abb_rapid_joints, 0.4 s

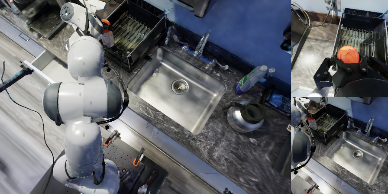R joints 11 29 28 -97 -52 145 -119, 663 418 410, 57 8 -82, 13 -99 0, 74. Camera 146 -168 1240, 30 19 -93, 52 -85 0
MoveAbsJ [10.8,28.7,27.7,-96.7,-52.2,145.1,-119.1], vmax, fine, tool0;
g_MoveTo 73.5;

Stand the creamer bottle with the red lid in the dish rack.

MoveAbsJ [10.9,29.1,27.8,-96.5,-52.0,144.8,-119.3], vmax, fine, tool0;
g_MoveTo 39.4;
